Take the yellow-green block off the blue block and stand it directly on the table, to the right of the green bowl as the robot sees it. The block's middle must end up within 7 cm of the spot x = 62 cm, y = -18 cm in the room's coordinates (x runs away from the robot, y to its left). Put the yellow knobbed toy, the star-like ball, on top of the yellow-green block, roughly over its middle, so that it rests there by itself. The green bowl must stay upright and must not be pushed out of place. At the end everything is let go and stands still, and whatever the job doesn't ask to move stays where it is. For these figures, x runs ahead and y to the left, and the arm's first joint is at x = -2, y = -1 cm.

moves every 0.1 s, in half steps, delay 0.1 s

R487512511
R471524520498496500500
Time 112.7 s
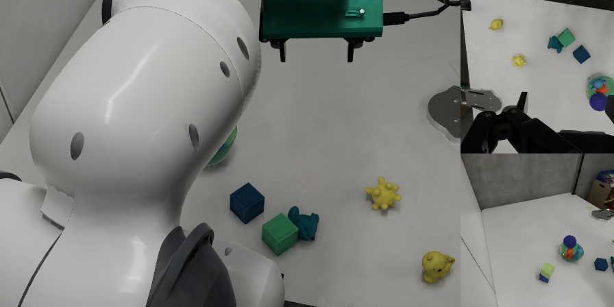C550 R529646414513598515401511511088e474588293

R454540535
R439552546498494502500
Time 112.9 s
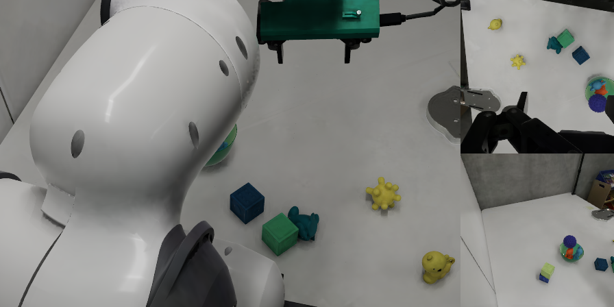C550 R528647414513598515401511511088e474588294

R433558552498494502500
R431560552498494504500
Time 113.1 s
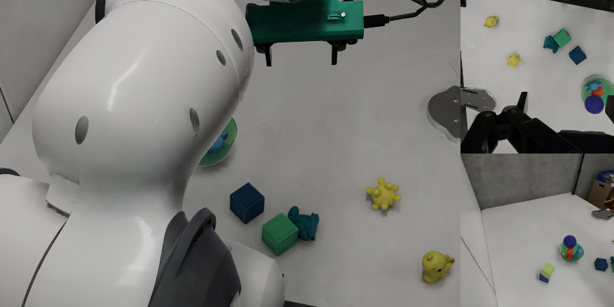C550 R523651418513598514401512508088e475587295

R431560552498492504500
R431560552498492504500
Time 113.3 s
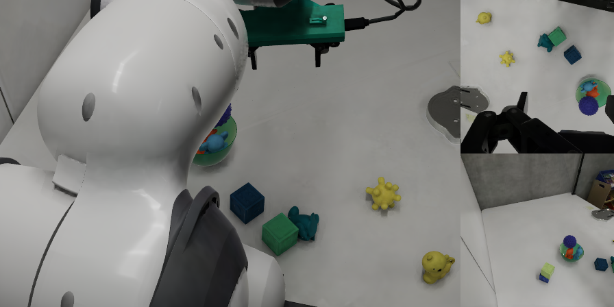C550 R518656421512598514401511505088e476586297

R433558552498492504500
R431558552496492504500
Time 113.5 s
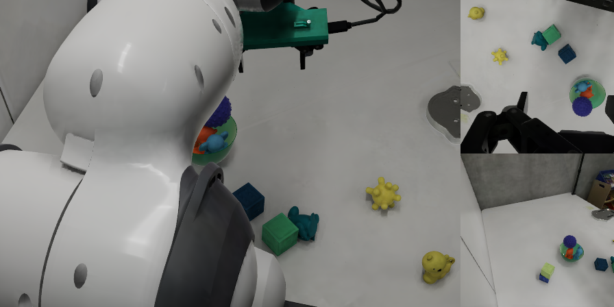C550 R513660425511598513401511502088e477584299

R431558552496492504500
R431560554496492504500
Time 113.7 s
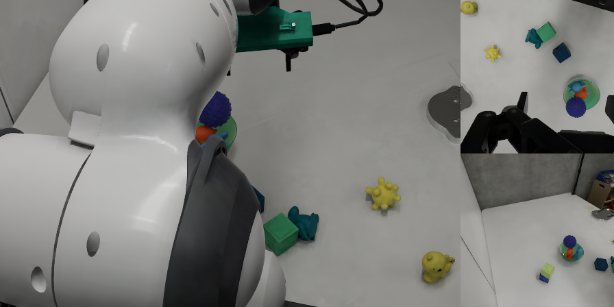C550 R508664428510599513401511499088e478583303

R431560554496492504500
R431560554496492504500
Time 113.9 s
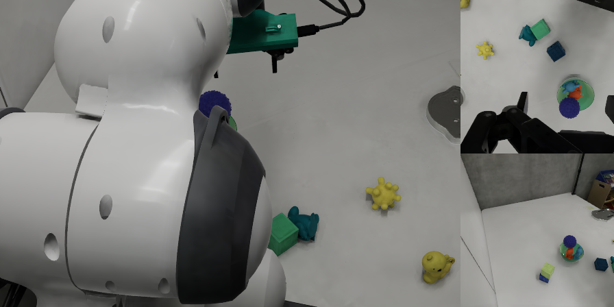C550 R505667430510599512401510497088e479582306

R431560554496490504500
R431560554496490504500
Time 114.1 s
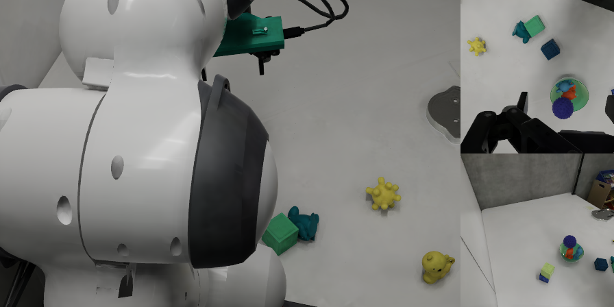C550 R500672434509599511401510494088e479580310

R431558554494490506500
R431556556494490506500
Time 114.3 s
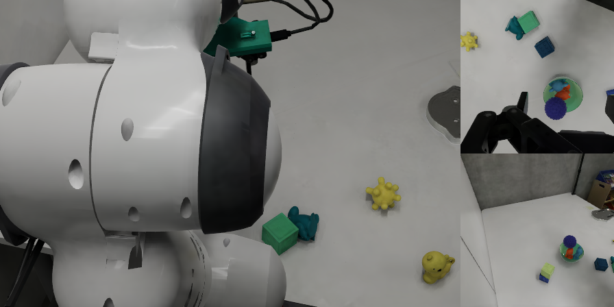C550 R495676437508599511401509490088e480579315

R431554560494490504500
R430554562494490504500
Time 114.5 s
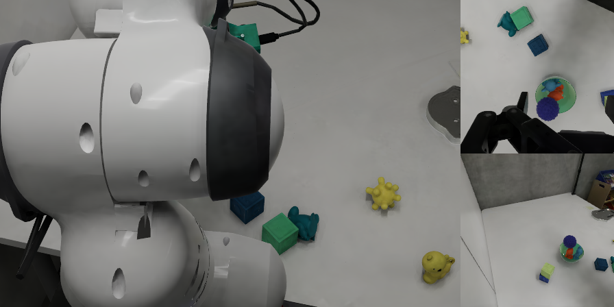C550 R490681440507599510401508487088e481577320

R428556562494490504500
R428558562494490506500
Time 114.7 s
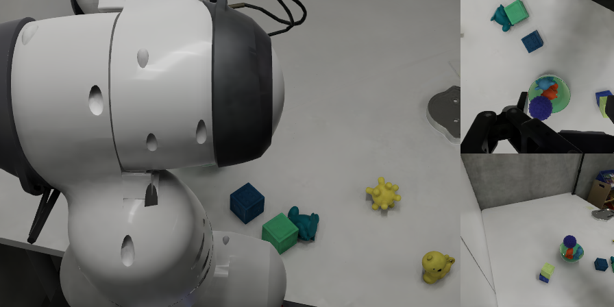C550 R484686444506599509402508483088e481576327

R428558564494492506500
R430558564494492504500
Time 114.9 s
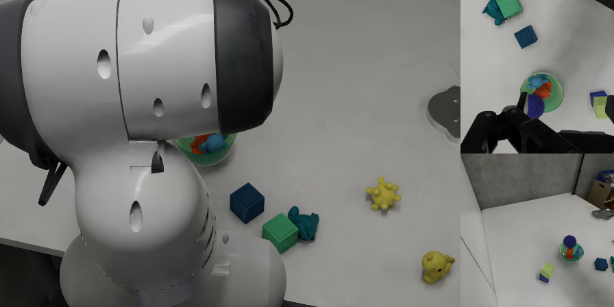C550 R479690447505600507402507479088e481576334

R430558564494492504500
R428558564494490504500
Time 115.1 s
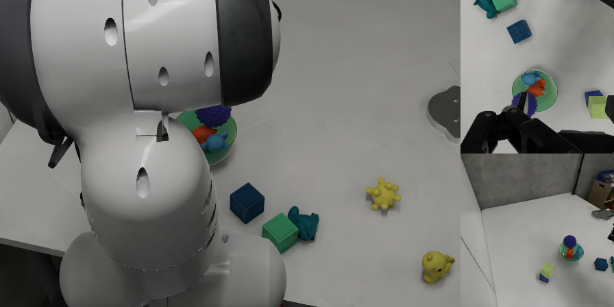C550 R474695451505600506403506476088e481576340

R428558564494490504500
R428558564494492504500
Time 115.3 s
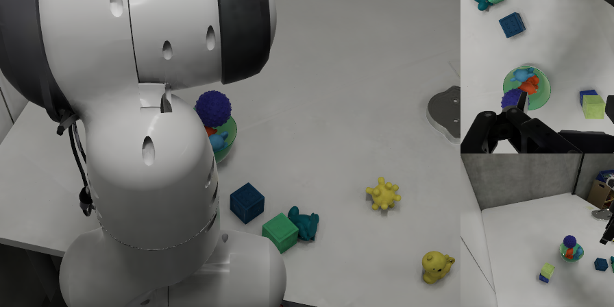C550 R471698453504600505404505474088e481577345

R430560564496492504500
R430560564496492502500
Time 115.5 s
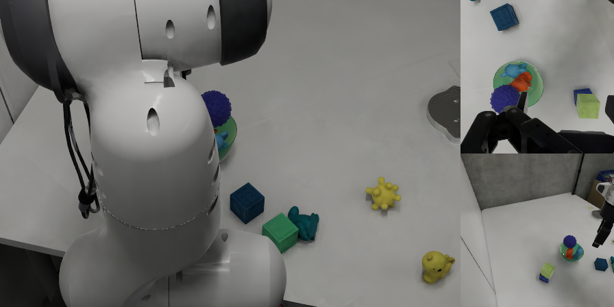C550 R464703457502600504405503470088e480578353

R432560564496492502500
R432560564496492500500
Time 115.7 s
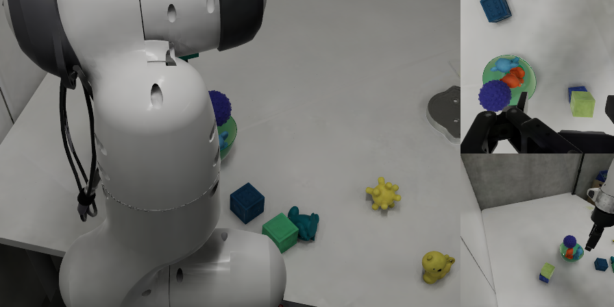C550 R459708461501600503405502468088e479580360

R434562566496492500500
R436564566498492500500
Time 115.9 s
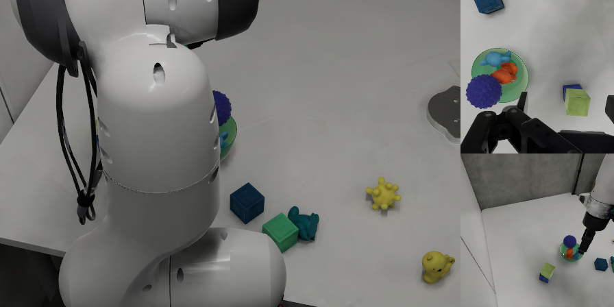C550 R454712464500600502406501465088e478582366

R436566566498492500500
R438568564498494500500
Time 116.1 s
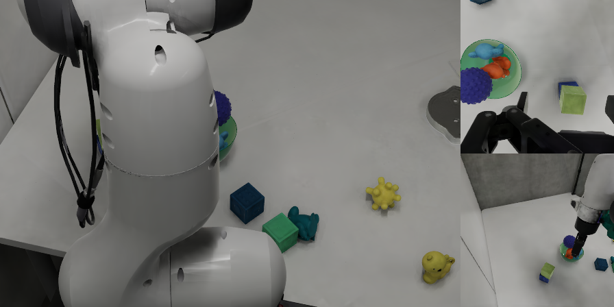C550 R449716467500600501407500463088e477585372

R438570564
R440572564500496500500
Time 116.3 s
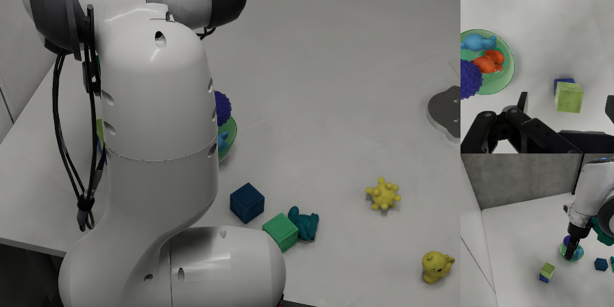C550 R445721471499600500408499461088e476588378

R442574562
R445574557
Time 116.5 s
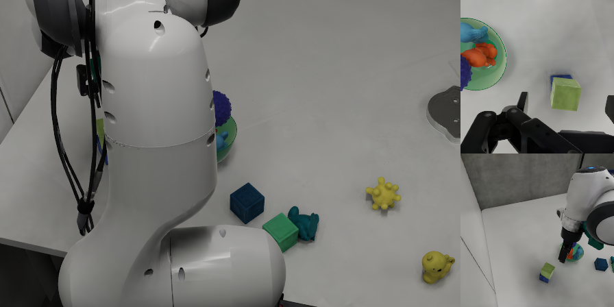C550 R442725473499600499408499460088e475591382

R459556549
R467550544
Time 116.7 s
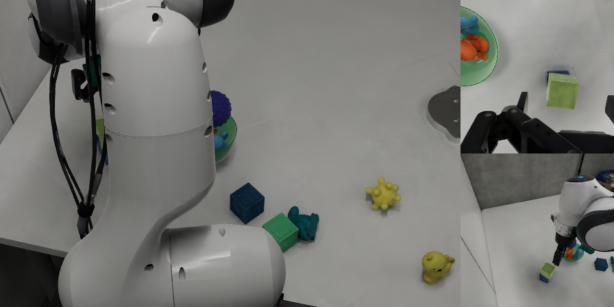C550 R437731476499600499409498459088e473596388

R474542540
R480538537
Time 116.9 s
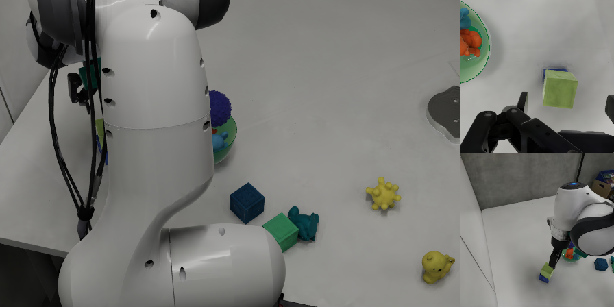C550 R434735478498600499409498459088e472599391

R484536533
R488528529
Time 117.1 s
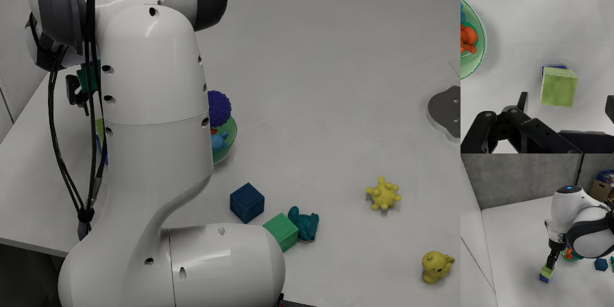C550 R432738479498600499409498459088e471602393

R492524527
R493518524
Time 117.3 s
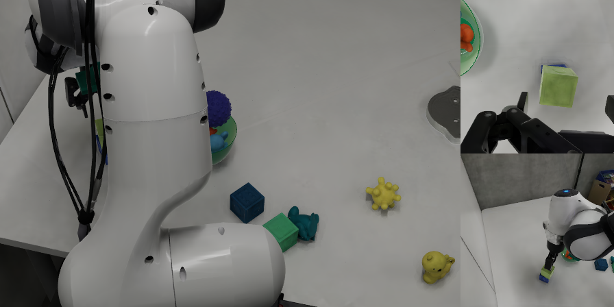C550 R431740480498600499409498459088e470603395

R493518522
R493518522
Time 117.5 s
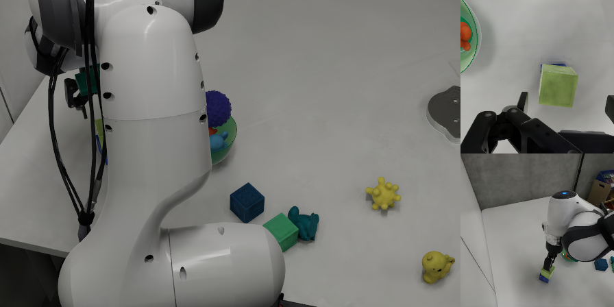C550 R431741481498600498409498459088e470605396

R493518522
R493518522
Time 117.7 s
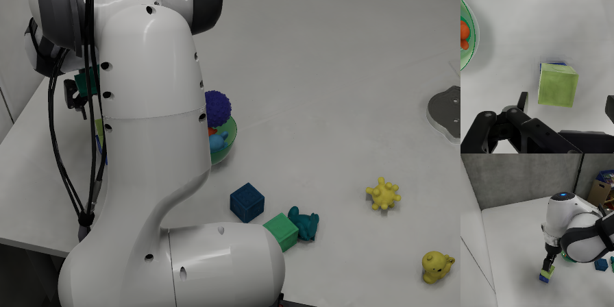C550 R430743481498600498409498459088e470606397

R495512520
R499508518
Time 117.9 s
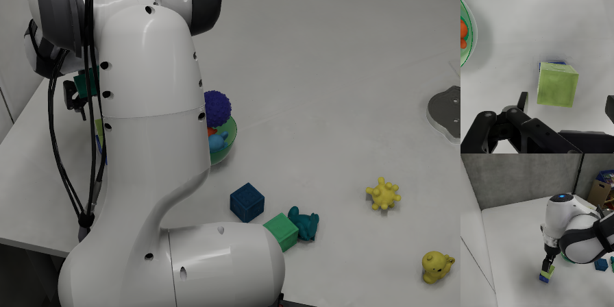C550 R429744482498600498409498459088e469607397

R501504516
R503502516
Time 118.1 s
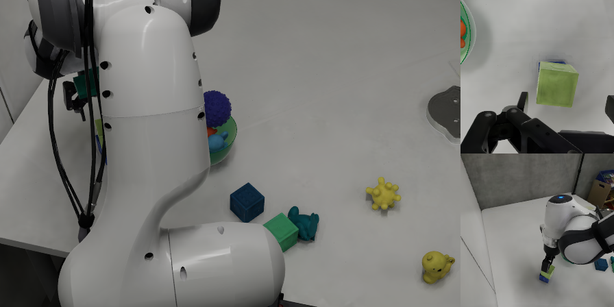C550 R429744482498600498409498459088e469607398

R503500514
R503500514
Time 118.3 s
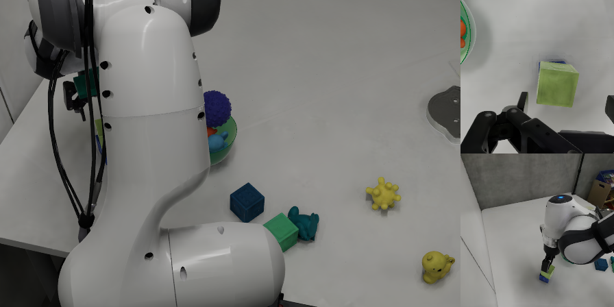C550 R429744482498600499409498459088e469607398

R501502512
R498502508
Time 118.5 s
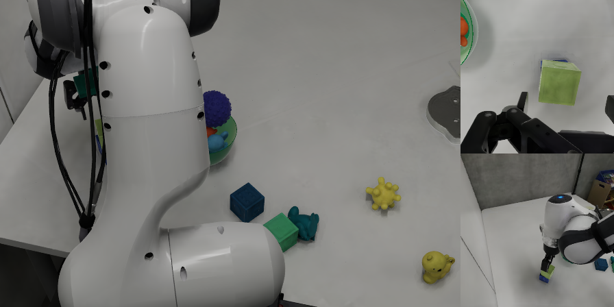C550 R429744483499600499409499459088e469607398

R498502504
hold
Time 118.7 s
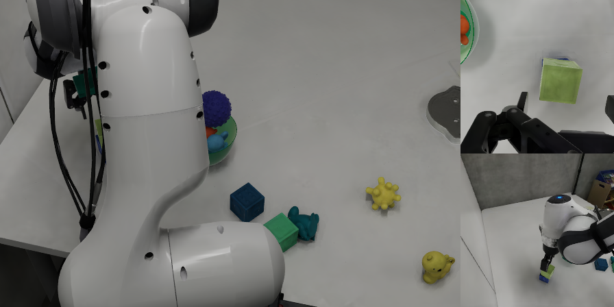C550 R429744484500600500409499460088e468608398

hold
hold
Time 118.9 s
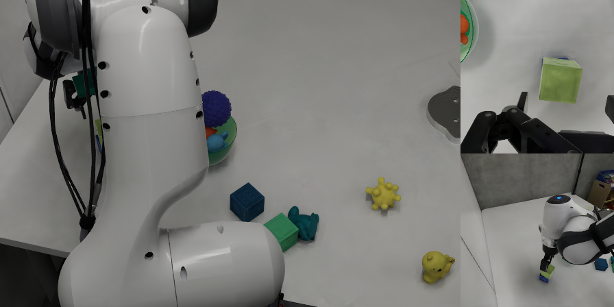C550 R429745484500600500409500460088e468608398

hold
R500514504500504500500
R498530508500508500500
R496550508500514500500
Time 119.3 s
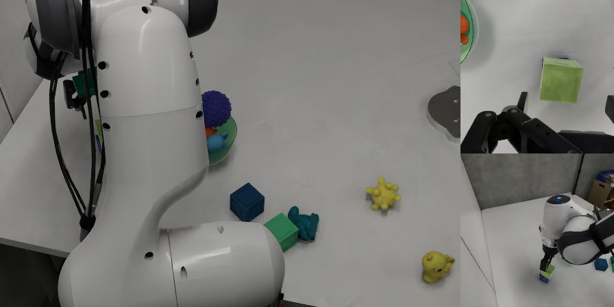C550 R429745484500600500408500461088e468608399

R496562506500516500500
R494556504498514500500
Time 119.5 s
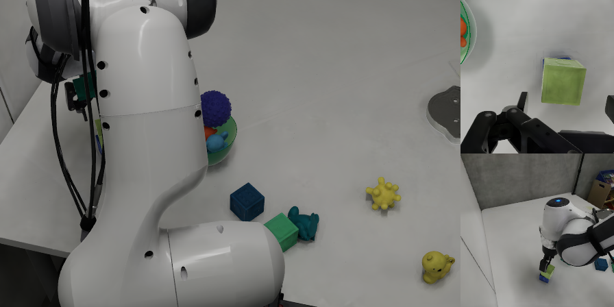C550 R429748485500600500407500464088e467610400

R496550504498508500500
R496538504
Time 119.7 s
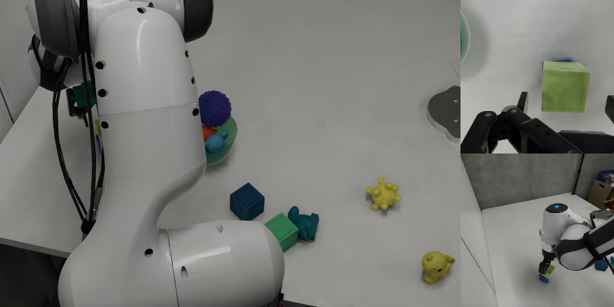C550 R429753484500600500406500467088e466613401

R496532506
R496526504
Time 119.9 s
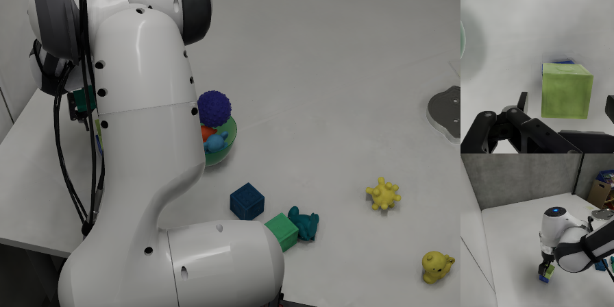C550 R429755485500600499405500467088e466615402

R498518504
R498516500
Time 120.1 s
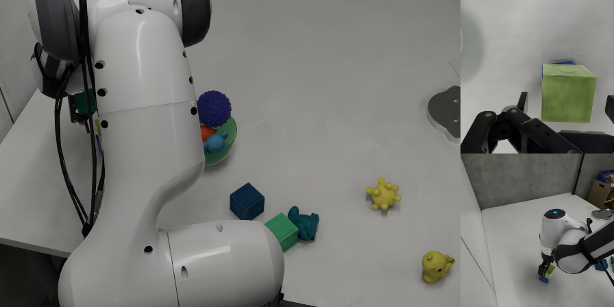C550 R429758485500600499405500468088e466616403

R500514498
R500516496
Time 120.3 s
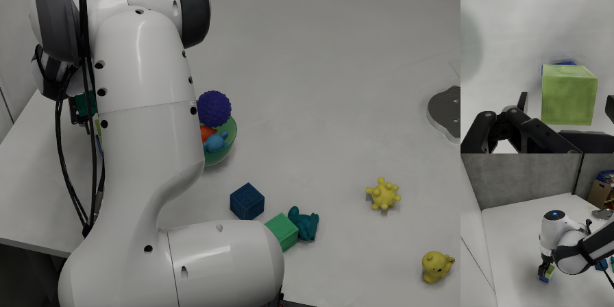C550 R429759485500600499405500468088e465617404

R502518496
R502514496
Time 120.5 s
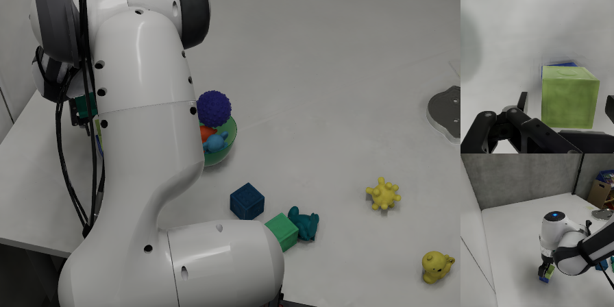C550 R429760485500600499405500468088e465618404

R500508498
hold
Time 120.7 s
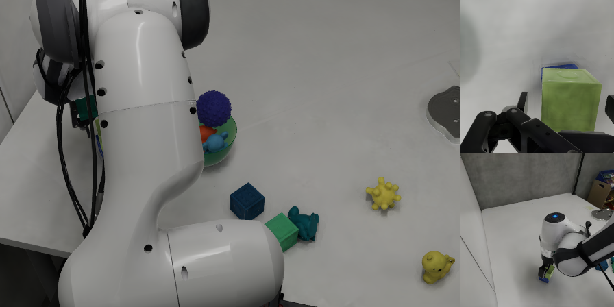C550 R429761484500600499405500468088e465618404

hold
hold
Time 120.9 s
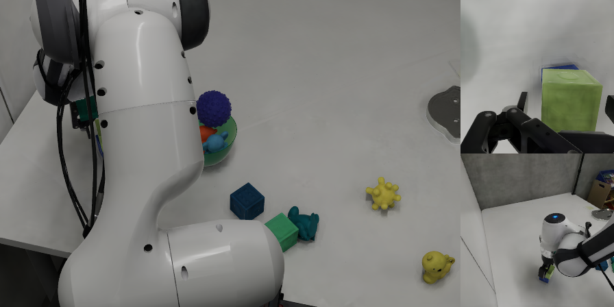C550 R429762484500600499405500468088e465619405

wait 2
R502498498500500500460
R502498498500500500460
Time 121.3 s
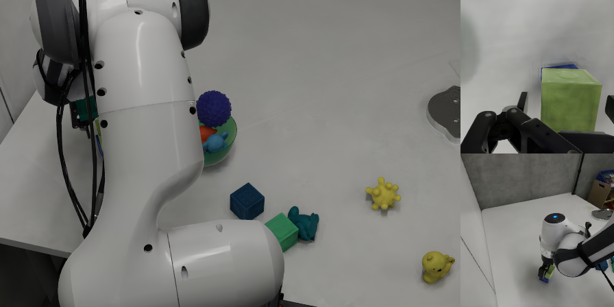C550 R429762484500600499405500468087e465619405

R502498498500500500460
R500496498500500500460
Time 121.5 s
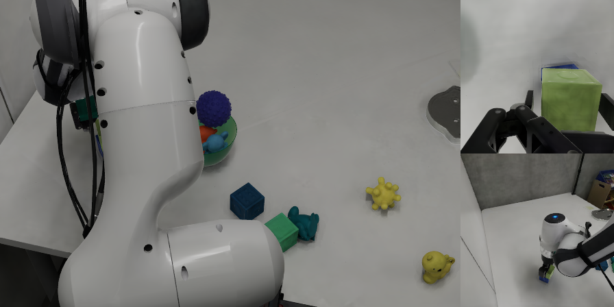C550 R429762484500600499405500468076e465619405

R500496498500500500460
R500496498500500500460
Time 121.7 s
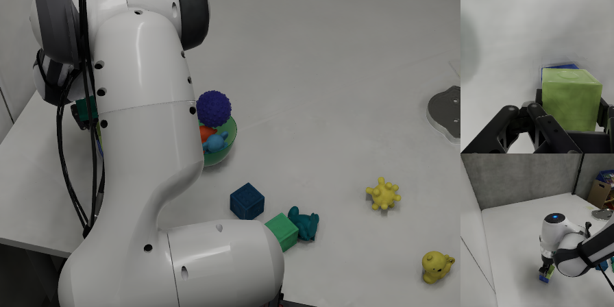C550 R429762484500600499405500468052e465619405

R500496498500500500460
R500496496500500500460
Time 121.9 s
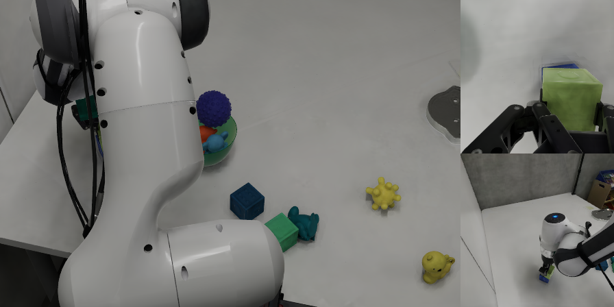C550 R429762485500600499405500468048e465619405

R500476496500500500460
R500458496
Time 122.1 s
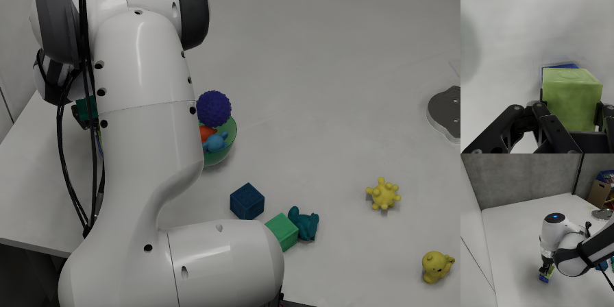C550 R429761485500600499405500468048e465618404

R506432496
R512410491
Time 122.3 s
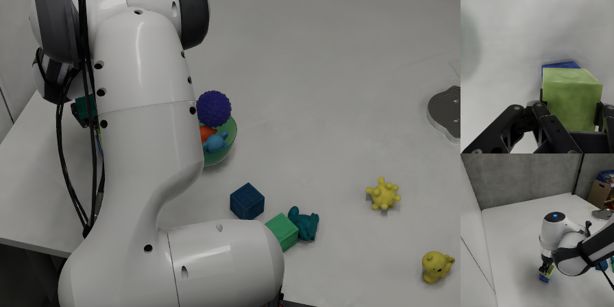C550 R429760486500600501405500468048e465618404

R529400484496504498490
R543398479496508500490
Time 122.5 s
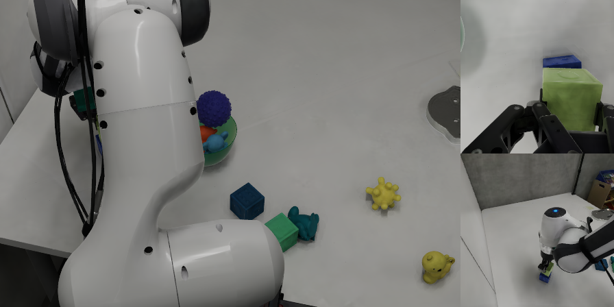C550 R429754487500600502405501468048e466615402

R561408476494516500490
R573420474494520502490
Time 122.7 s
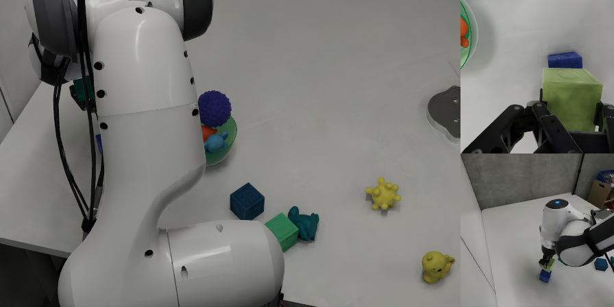C550 R431749487501600502405501469048e467611400

R582436471494524502490
R588446471494526502490
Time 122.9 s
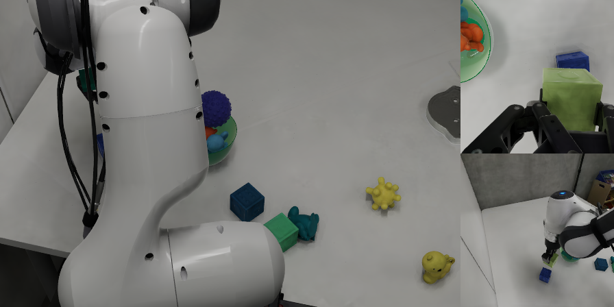C550 R437742488501600503403502474048e469606397

R590454471492530502490
R590458471492530504490
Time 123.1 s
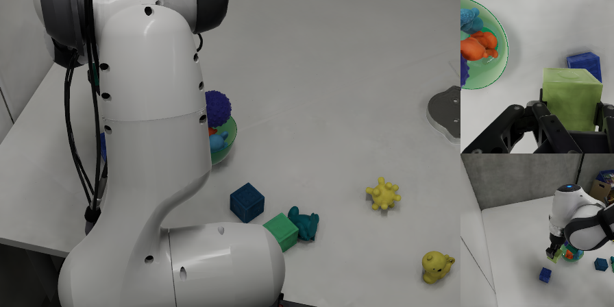C550 R442739488502600503402502478048e471604395

R588458471494532504490
R587458473494532504490
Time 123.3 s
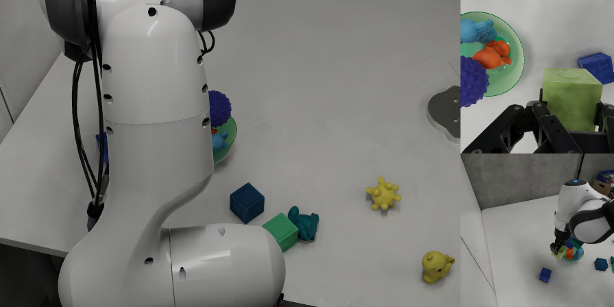C550 R451736487502600502401502488048e474601393

R587460473494534504490
R585462473494536504490
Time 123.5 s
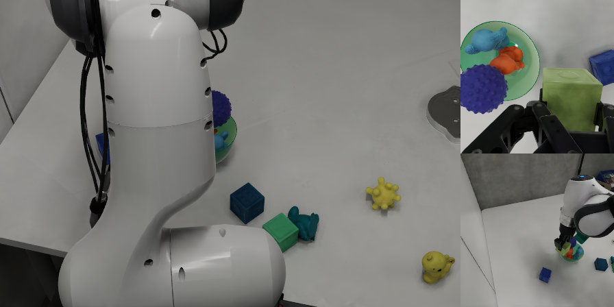C550 R458734487502600502400502496048e476599392

R587466475494536504490
R587470475494536504490
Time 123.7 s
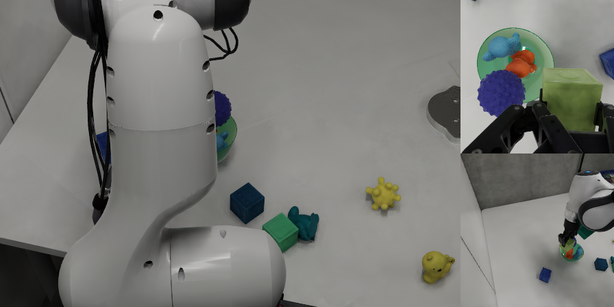C550 R465731487502600502400502504048e478597390

R587476475496536506490
R587480475496538506490
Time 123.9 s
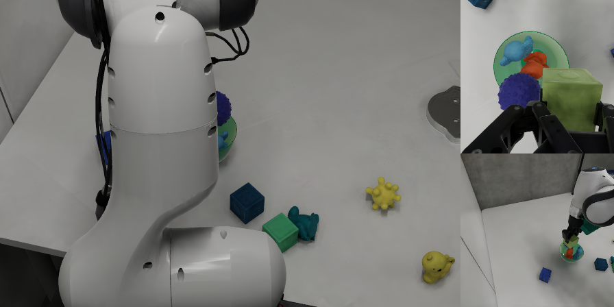C550 R470730486502600502401502511048e479596389

R587484477496538506490
R585486479496538506490
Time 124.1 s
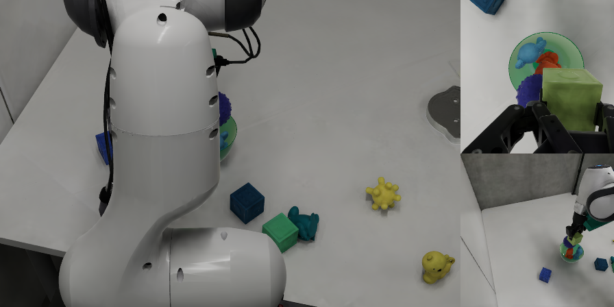C550 R477729486502600502402502520048e481596388

R583490481496538506490
R583492481496538506490
